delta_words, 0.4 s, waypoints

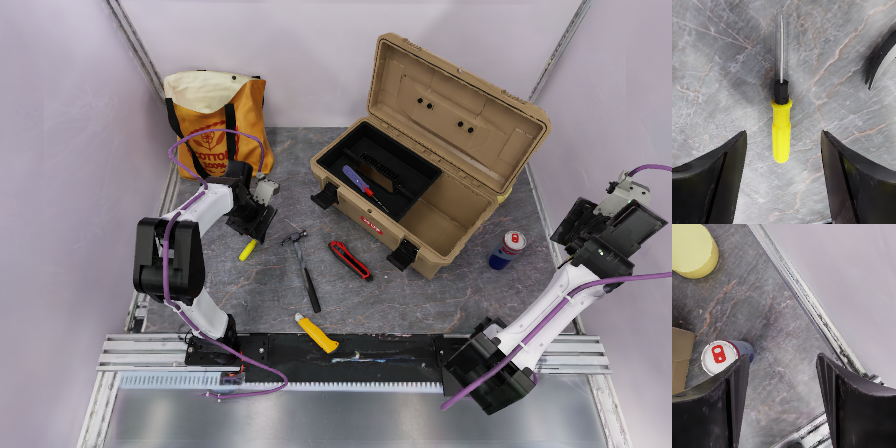R 490 705 358, 43 59 69, 85 1 -53, 56. L -255 904 475, 12 97 20, 88 -1 -48, 57. Camera 954, -2 87 49, 100 3 0

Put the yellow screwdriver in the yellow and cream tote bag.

R right 0 tipaway 0 open 1 L right 1 down 34 away 9 tipaway 1 open 1
